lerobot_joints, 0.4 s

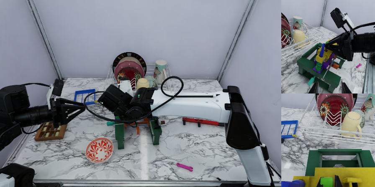R joints 72 125 112 -42 51 47, 287 62 209, 85 11 -51, 13 -99 0, 13. L joints -16 36 28 -8 44 -5, 201 220 258, 48 -86 -19, -82 -51 25, 32. Camera -186 11 652, 77 -1 -64, 0 -100 2
{"right_j1.pos": 71.7, "right_j2.pos": 125.1, "right_j3.pos": 112.3, "right_j4.pos": -41.8, "right_j5.pos": 50.9, "right_j6.pos": 46.9, "right_grip.pos": 14, "left_j1.pos": -16.1, "left_j2.pos": 35.8, "left_j3.pos": 27.5, "left_j4.pos": -7.6, "left_j5.pos": 44.3, "left_j6.pos": -4.5, "left_grip.pos": 35}

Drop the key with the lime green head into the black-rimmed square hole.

{"right_j1.pos": 71.8, "right_j2.pos": 125.0, "right_j3.pos": 108.7, "right_j4.pos": -38.5, "right_j5.pos": 50.9, "right_j6.pos": 47.1, "right_grip.pos": 0, "left_j1.pos": -16.1, "left_j2.pos": 35.8, "left_j3.pos": 27.5, "left_j4.pos": -7.6, "left_j5.pos": 44.3, "left_j6.pos": -4.5, "left_grip.pos": 35}
